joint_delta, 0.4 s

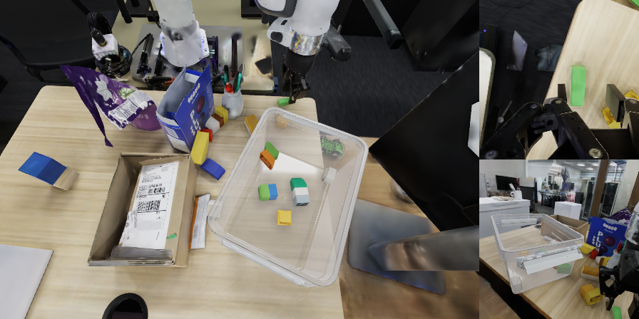R joints 27 3 25 -148 -4 152 131, 271 353 44, 0 0 -100, 97 25 0, 46. Camera 753 194 554, -46 1 -89, 1 100 1

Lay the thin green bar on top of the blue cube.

R500502501502501496500499
